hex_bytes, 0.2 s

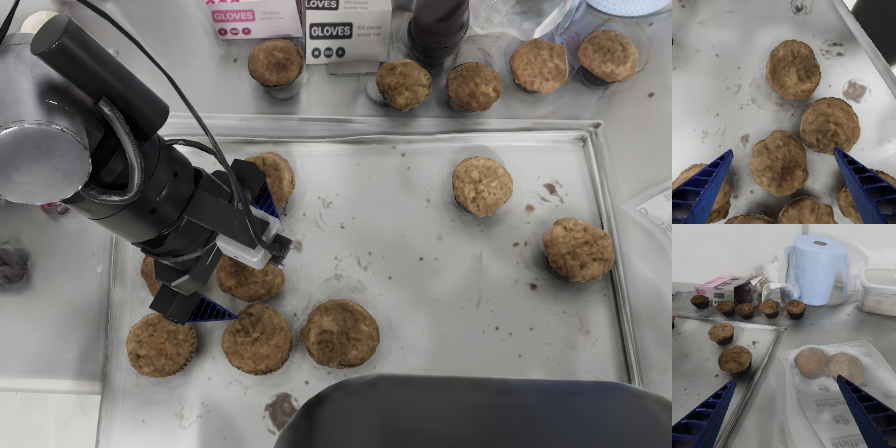R 450 532 89, -33 29 90, 94 4 33, 103. L -87 602 149, 48 85 -21, -43 2 -90, 103. Camera 698, 0 95 32, 100 0 0

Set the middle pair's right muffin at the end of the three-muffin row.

8008008008008008000007A27E67B778C6D189C000
